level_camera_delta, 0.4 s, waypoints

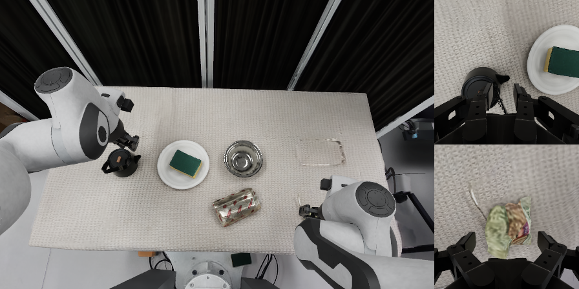R 342 785 66, 10 99 -2, 97 -10 -23, 85. L -249 713 272, 10 99 0, 95 -10 -29, 30. Camera 849, 3 93 36, 100 -3 0

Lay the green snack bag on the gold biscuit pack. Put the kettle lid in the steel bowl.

R500500499500500499500 L454529481501501512501
